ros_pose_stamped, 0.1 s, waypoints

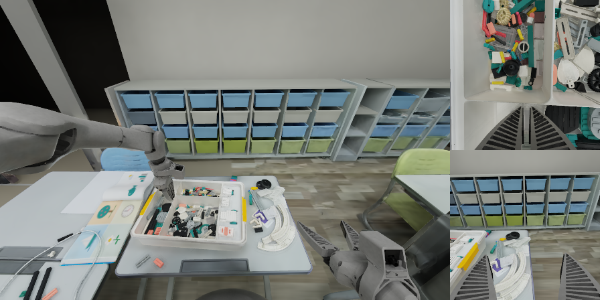R 334 -254 213, 92 1 -38, 2 -100 0, 119. L 593 295 30, 6 -2 -100, -100 4 -6, 9. Base. Camera 45 26 666, 84 1 -55, 1 -100 0
right_pose: {position: {x: 0.3343, y: -0.2539, z: 0.2131}, orientation: {x: -0.831, y: -0.006, z: -0.556, w: 0.005}}
right_gripper: {position: 0.1192}
left_pose: {position: {x: 0.5930, y: 0.2948, z: 0.0304}, orientation: {x: -0.692, y: 0.721, z: -0.029, w: 0.013}}
left_gripper: {position: 0.0094}
base: {forward: 0.0000, left: 0.0000, turn_left: 0.000}

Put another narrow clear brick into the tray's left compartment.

right_pose: {position: {x: 0.3346, y: -0.2538, z: 0.2125}, orientation: {x: -0.832, y: -0.006, z: -0.555, w: 0.005}}
left_pose: {position: {x: 0.5928, y: 0.2915, z: 0.0297}, orientation: {x: -0.692, y: 0.721, z: -0.030, w: 0.013}}
left_gripper: {position: 0.0039}
base: {forward: 0.0000, left: 0.0000, turn_left: -0.001}
